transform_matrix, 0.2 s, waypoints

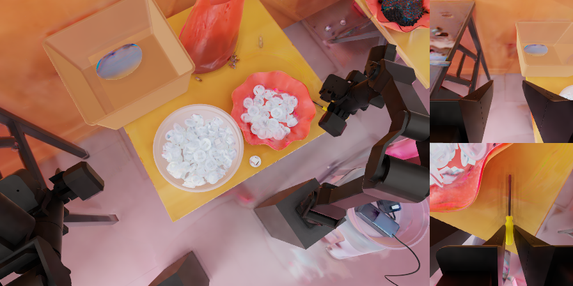R 202 -443 38, 18 8 -98, 39 -92 0, 8. L 357 221 276, 77 -3 -64, -3 -100 1, 40. Camera 131 -5 796, 22 -13 -97, -54 -84 -1
right matrix: 0.903 0.389 0.183 0.202 0.381 -0.921 0.081 -0.443 0.200 -0.004 -0.980 0.038; gripper: 0.008
left matrix: 0.641 -0.028 0.767 0.357 -0.013 -1.000 -0.026 0.221 0.767 0.007 -0.641 0.276; gripper: 0.040

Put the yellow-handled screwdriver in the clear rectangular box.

right matrix: 0.898 0.398 0.187 0.200 0.390 -0.917 0.077 -0.447 0.203 0.004 -0.979 0.063; gripper: 0.000
left matrix: 0.638 -0.027 0.769 0.357 -0.012 -1.000 -0.025 0.221 0.770 0.007 -0.638 0.277; gripper: 0.041
